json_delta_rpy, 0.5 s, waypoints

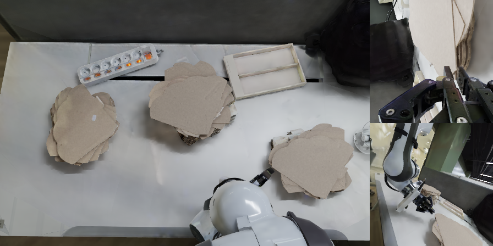R 432 -111 91, 57 -71 -41, -25 32 -91, 14. Camera 255 167 1193, 30 0 -95, 0 -100 0

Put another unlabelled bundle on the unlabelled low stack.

{"arm": {"position": {"x": 11.9, "y": 128.5, "z": 148.4}, "rotation": {"roll": 5.5, "pitch": 4.4, "yaw": 12.3}, "grip": 0.15}}
